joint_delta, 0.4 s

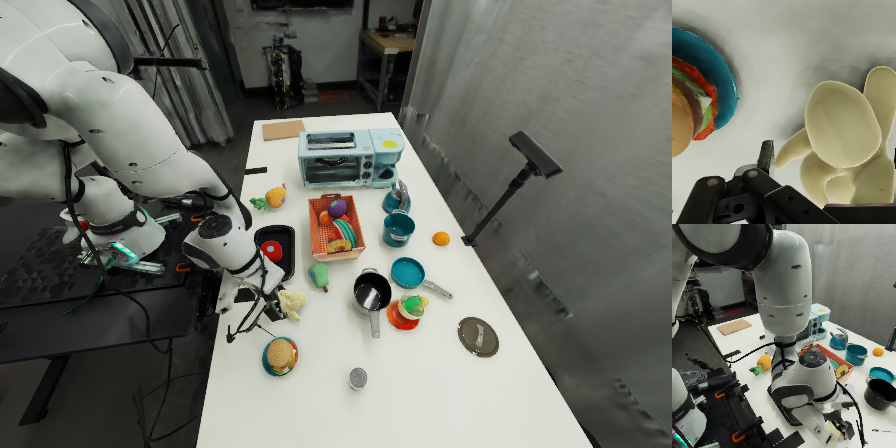R joints -32 36 2 -143 2 197 -34, 437 -249 49, 26 -14 -96, -4 99 -15, 84. Camera 549 -558 763, 10 64 -76, 99 -15 0

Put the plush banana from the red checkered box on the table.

R498451502471500479500504
